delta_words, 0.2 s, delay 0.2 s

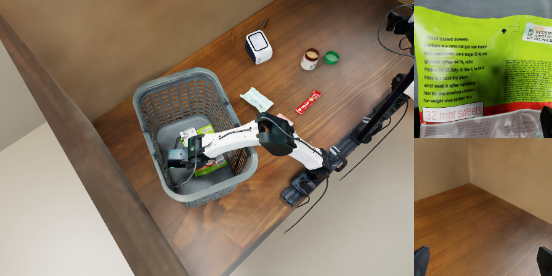R 785 946 1043, 1 18 98, 100 0 -1, 95. L -29 1136 528, 0 83 56, 88 -27 39, 93. Camera 1190, 0 89 46, 100 0 0

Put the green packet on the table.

R right 0 L right 6 up 21 away 3 tipaway 1 cw 2 tipright 3 open 1
